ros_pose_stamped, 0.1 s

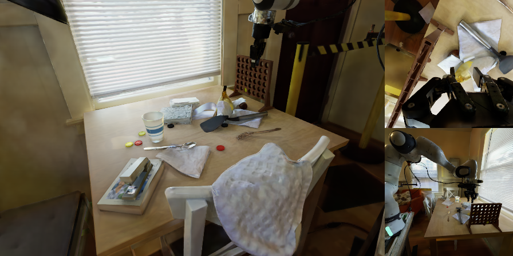R 655 -154 238, 11 1 -99, -18 98 -1, 39. Camera 167 734 441, 64 -61 -47, -71 -70 -6
pose: {position: {x: 0.6549, y: -0.1542, z: 0.2375}, orientation: {x: -0.088, y: 0.995, z: 0.001, w: 0.055}}
gripper: {position: 0.0394}

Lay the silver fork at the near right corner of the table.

pose: {position: {x: 0.6239, y: -0.1280, z: 0.2175}, orientation: {x: -0.171, y: 0.984, z: -0.007, w: 0.048}}
gripper: {position: 0.0401}
